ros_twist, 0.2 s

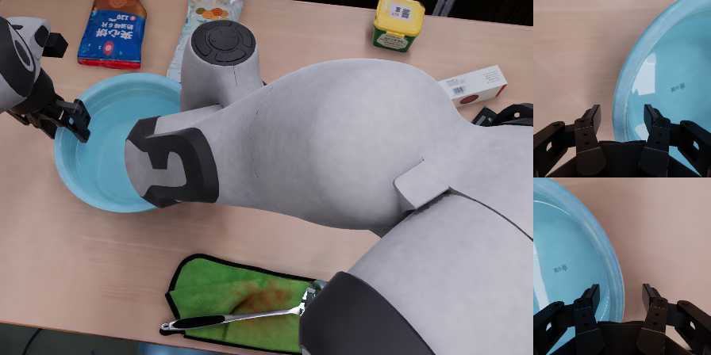R 415 152 80, 0 16 -99, -9 -98 -16, 49. L 432 387 82, -3 -18 -98, -6 -98 18, 49. Camera 60 -1 888, 39 6 -92, 15 -99 0

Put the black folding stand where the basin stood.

right_twist: {linear: {x: 0.000, y: 0.000, z: 0.002}, angular: {x: 0.02, y: -0.01, z: 0.00}}
right_gripper: {position: 0.049}
left_twist: {linear: {x: 0.000, y: -0.001, z: 0.002}, angular: {x: -0.01, y: -0.02, z: -0.01}}
left_gripper: {position: 0.049}
